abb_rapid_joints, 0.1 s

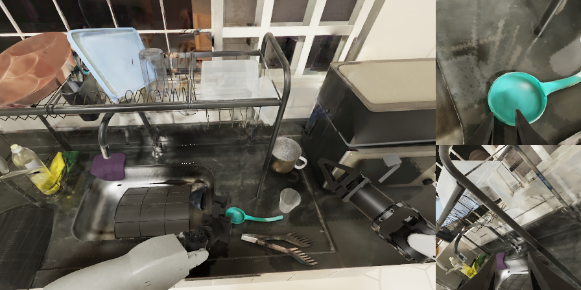R joints -38 -85 76 134 -110 32 3, 465 -203 370, 85 53 0, 37 -60 -71, 29. L joints 23 44 -71 -107 68 12 -31, 469 23 43, 63 -45 -63, -42 -88 21, 20. Torso joints -119. Base. Head 0 49. Camera 158 59 786, 66 -1 -75, -1 -100 0
T_ROB_R: MoveAbsJ [-38.3,-85.4,75.9,133.6,-110.1,31.6,2.6], vmax, fine, tool0;
T_ROB_R: g_MoveTo 29.5;
T_ROB_L: MoveAbsJ [22.8,44.3,-70.9,-106.5,67.9,11.9,-30.7], vmax, fine, tool0;
T_ROB_L: g_MoveTo 20.4;
Set_torso [-119.2];
Set_base [0.0,0.0,0.0];
Set_head [0.0,48.8];

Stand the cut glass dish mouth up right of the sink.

T_ROB_R: g_MoveTo 30.3;
T_ROB_L: MoveAbsJ [22.4,46.3,-70.7,-109.6,68.2,11.9,-31.6], vmax, fine, tool0;
T_ROB_L: g_MoveTo 21.7;
